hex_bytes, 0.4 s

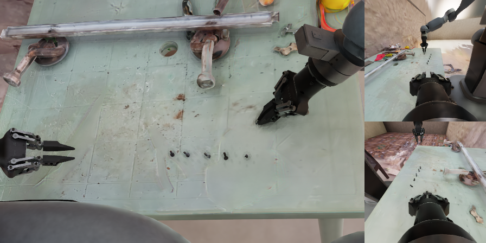R -50 842 509, -68 73 -4, -5 0 100, 8. L -417 759 440, 86 49 12, 10 6 -99, 19. Camera 852, -21 83 52, 97 24 0

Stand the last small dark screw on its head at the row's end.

8557D67A27427A9663F8D800800800800800800CEE
